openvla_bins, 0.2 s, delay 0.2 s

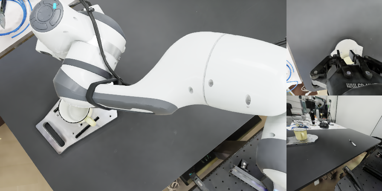R -147 -83 861, 9 18 98, 52 83 -20, 37. Camera 989, 0 -15 -99

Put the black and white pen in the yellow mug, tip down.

191 109 142 130 141 192 103
